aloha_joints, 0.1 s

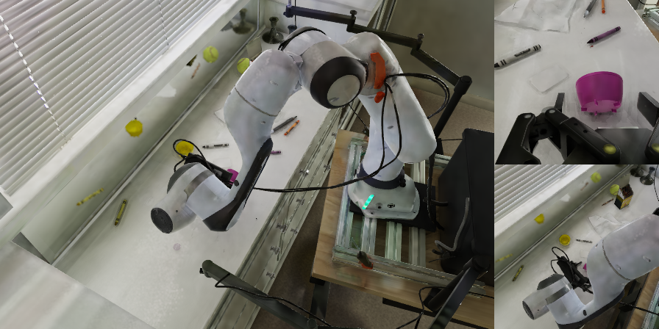R joints 23 35 13 -107 -39 87 -17, 427 127 30, -23 -82 -52, -96 27 0, 88. Camera 196 800 1004, 16 -60 -78, -96 -27 1
[0.403, 0.617, 0.234, -1.874, -0.674, 1.521, -0.303, 1.00]

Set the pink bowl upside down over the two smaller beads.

[0.394, 0.593, 0.235, -1.910, -0.678, 1.552, -0.299, 1.00]
